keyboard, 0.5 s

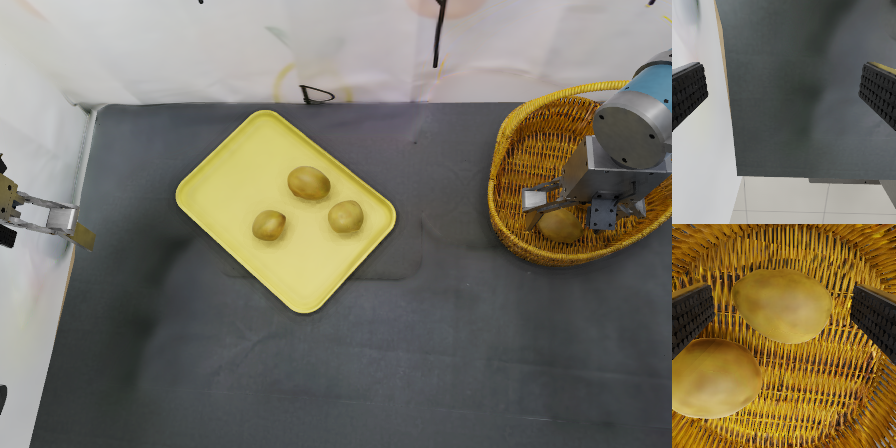R 248 727 229, -1 100 -4, -100 -1 9, 82. L -399 582 180, -2 100 -2, 100 2 -6, 91. Camera 768, -9 95 31, 100 9 0

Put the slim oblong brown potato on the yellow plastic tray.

R> a2 f19 x2
